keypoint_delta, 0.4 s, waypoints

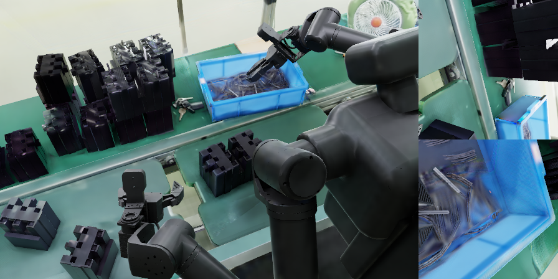R 155 954 1081, -58 81 14, 22 -1 97, 23. L -153 871 549, 1 57 82, 100 -2 1, 108. Camera 1031, 0 78 63, 100 0 0

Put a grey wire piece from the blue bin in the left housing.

R491505503502501501498501492
